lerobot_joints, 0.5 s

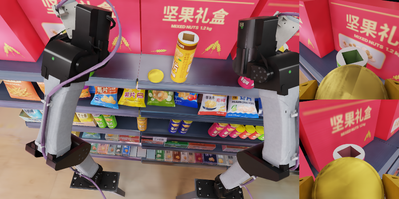R joints 24 98 144 -78 65 29, 339 -292 856, 69 -69 -22, -70 -71 1, 72. L joints -23 95 143 -78 -61 -27, 328 295 863, 74 63 -24, 65 -76 2, 72. Camera -85 46 1173, 55 2 -84, 7 -100 2
{"right_j1.pos": 23.9, "right_j2.pos": 98.0, "right_j3.pos": 143.6, "right_j4.pos": -77.9, "right_j5.pos": 65.2, "right_j6.pos": 29.4, "right_grip.pos": 77, "left_j1.pos": -23.5, "left_j2.pos": 94.9, "left_j3.pos": 143.2, "left_j4.pos": -78.1, "left_j5.pos": -60.6, "left_j6.pos": -27.4, "left_grip.pos": 77}

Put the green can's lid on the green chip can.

{"right_j1.pos": 23.9, "right_j2.pos": 97.9, "right_j3.pos": 143.2, "right_j4.pos": -77.8, "right_j5.pos": 65.2, "right_j6.pos": 29.4, "right_grip.pos": 66, "left_j1.pos": -23.5, "left_j2.pos": 95.5, "left_j3.pos": 142.7, "left_j4.pos": -78.6, "left_j5.pos": -60.0, "left_j6.pos": -27.2, "left_grip.pos": 66}
